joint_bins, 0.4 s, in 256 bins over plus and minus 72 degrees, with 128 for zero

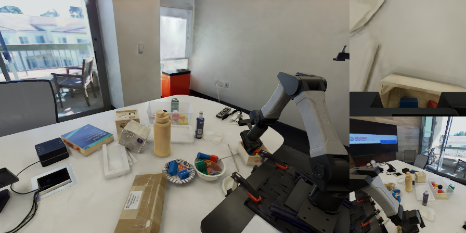R joints -42 141 75 -1 -6 -13, 326 -282 24, 35 -17 -92, -47 -88 -1, 25. Camera 45 528 621, 66 -59 -46, -66 -75 3

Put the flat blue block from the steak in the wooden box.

128 128 128 128 128 128 0
